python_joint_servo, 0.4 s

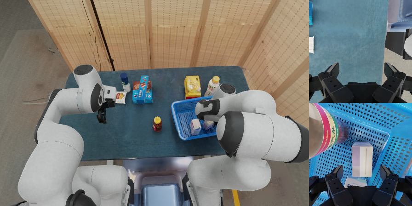R joints -2 -9 -14 -164 -4 154 6, 343 -342 107, -1 1 -100, -90 -44 0, 70. L joints -1 -39 1 -154 0 112 45, 323 247 300, -5 0 -100, -100 0 5, 85. Camera -121 2 1122, 51 -1 -86, -6 -100 -2
right.servo_j([-0.037, -0.156, -0.253, -2.856, -0.063, 2.691, 0.105])
right.gripper.move(0.070)
left.servo_j([-0.013, -0.689, 0.009, -2.696, -0.001, 1.962, 0.784])
left.gripper.move(0.085)

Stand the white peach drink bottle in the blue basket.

right.servo_j([-0.075, -0.537, -0.202, -2.742, -0.129, 2.212, 0.162])
right.gripper.move(0.085)
